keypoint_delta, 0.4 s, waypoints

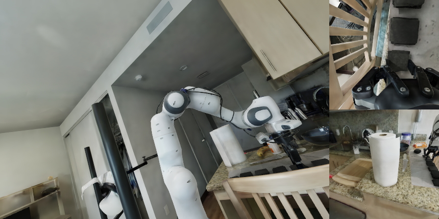R 529 326 661, -3 100 3, 53 0 85, 49. Camera 346, 9 -22 97, 93 38 0

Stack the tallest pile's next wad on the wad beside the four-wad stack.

R503503500511500505502501485
